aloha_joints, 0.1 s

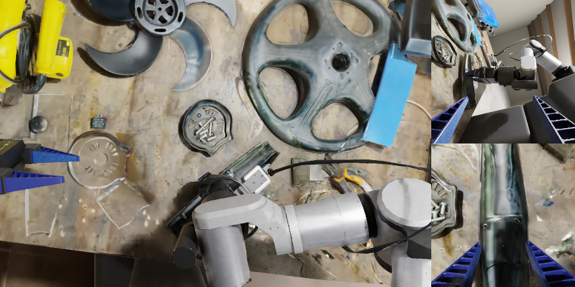R joints -55 -38 94 -117 -32 88 63, 215 -148 36, 23 -25 -94, -77 -64 -2, 68. L joints -19 45 -22 -60 140 93 135, 278 149 226, -2 -100 1, -29 2 96, 103. Camera 297 3 861, 3 -16 -99, -1 -99 16
[-0.332, 0.787, -0.390, -1.043, 2.445, 1.628, 2.360, 0.99, -0.968, -0.661, 1.633, -2.035, -0.554, 1.543, 1.104, 0.66]

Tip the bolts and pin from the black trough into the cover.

[-0.332, 0.787, -0.390, -1.043, 2.445, 1.628, 2.360, 1.00, -0.960, -0.653, 1.642, -2.010, -0.545, 1.525, 1.101, 0.33]
